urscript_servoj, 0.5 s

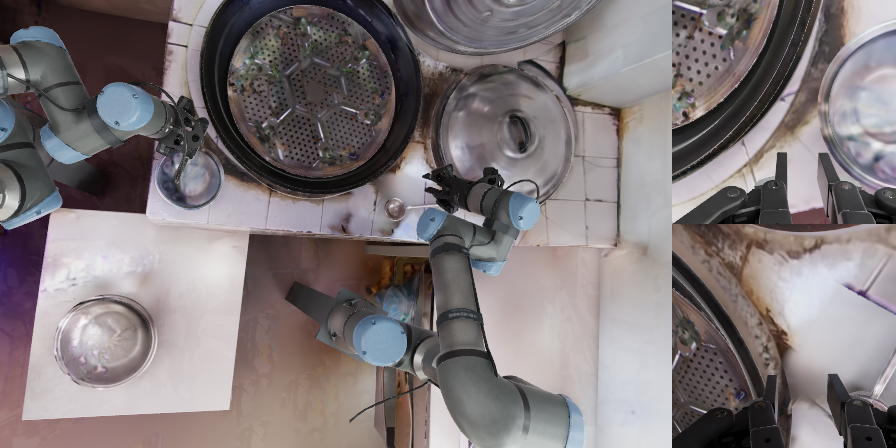R joints -79 -87 -132 -38 111 48, 431 -433 440, 14 39 -91, -55 -73 -40, 36. L joints -125 -67 -143 -41 88 50, 206 157 454, 24 -22 -95, -97 -10 -22, 22. Camera 3 2 1551, 17 -23 -96, 47 -83 28
servoj([-1.3868, -1.5137, -2.3077, -0.6641, 1.9364, 0.8313]) # right
rq_move(151) # right
servoj([-2.1824, -1.1703, -2.4982, -0.7183, 1.5287, 0.8678]) # left
rq_move(190) # left

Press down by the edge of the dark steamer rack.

servoj([-1.5322, -1.7496, -2.2236, -0.5221, 2.3390, 0.4139]) # right
rq_move(139) # right
servoj([-1.6571, -1.3583, -2.3608, -0.7944, 1.1541, 1.2966]) # left
rq_move(231) # left
